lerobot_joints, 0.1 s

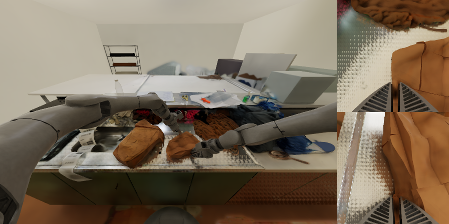R joints 58 -61 -155 -115 33 -6 7, 474 -149 24, 29 46 -84, 93 5 35, 8. L joints -31 25 95 -80 -73 49 -11, 615 -76 99, 23 -45 -87, -89 -45 0, 8. Base. Camera 63 24 661, 84 0 -54, -1 -100 0
{"right_j1.pos": 58.4, "right_j2.pos": -61.0, "right_j3.pos": -154.8, "right_j4.pos": -115.5, "right_j5.pos": 32.6, "right_j6.pos": -6.4, "right_j7.pos": 7.1, "right_grip.pos": 7, "left_j1.pos": -31.0, "left_j2.pos": 25.2, "left_j3.pos": 94.9, "left_j4.pos": -79.9, "left_j5.pos": -73.3, "left_j6.pos": 49.3, "left_j7.pos": -11.3, "left_grip.pos": 7, "forward.pos": 0.0, "left.pos": 0.0, "turn_left.pos": 0.0}

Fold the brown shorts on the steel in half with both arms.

{"right_j1.pos": 58.7, "right_j2.pos": -57.7, "right_j3.pos": -154.1, "right_j4.pos": -110.3, "right_j5.pos": 29.4, "right_j6.pos": -0.9, "right_j7.pos": 13.1, "right_grip.pos": 0, "left_j1.pos": -31.4, "left_j2.pos": 22.7, "left_j3.pos": 97.1, "left_j4.pos": -72.1, "left_j5.pos": -69.3, "left_j6.pos": 45.8, "left_j7.pos": -20.9, "left_grip.pos": 0, "forward.pos": 0.0, "left.pos": 0.1, "turn_left.pos": 0.0}
